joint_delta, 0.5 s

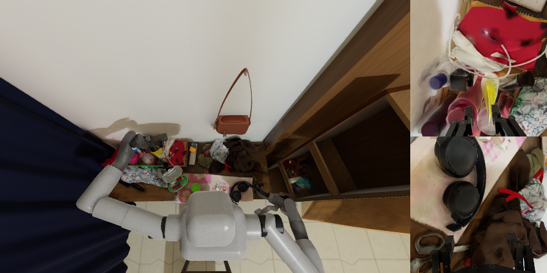R joints -72 38 34 -123 -69 -44 6, 178 -285 113, 46 54 -71, 47 53 71, 72. L joints -124 67 136 -94 -38 34 -55, 454 353 244, 21 -17 -96, -93 -34 -15, 25. Camera 79 17 1323, 37 1 -93, -2 -100 -2

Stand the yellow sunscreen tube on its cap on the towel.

R500500500500500500500501 L580515437493523508515499
